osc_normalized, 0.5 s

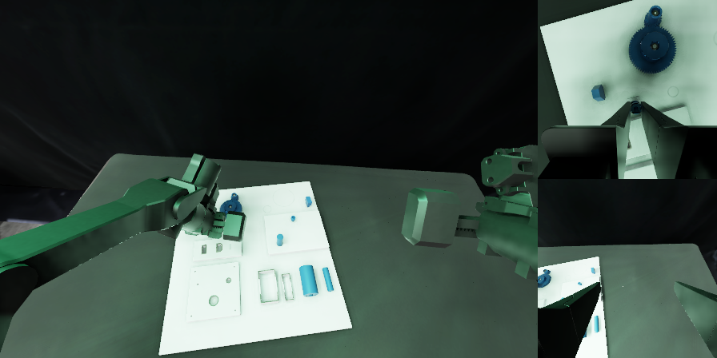R 347 -250 284, 76 1 -65, -1 -100 -2, 86. L 401 156 44, 32 -2 -95, -6 -100 0, 9. Camera 151 -14 558, 63 6 -78, 9 -100 -1

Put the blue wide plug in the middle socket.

[0.000, 0.000, 0.000, 0.000, 0.000, 0.000, -0.99, 0.000, -0.002, -0.050, 0.000, 0.000, 0.000, 0.98]
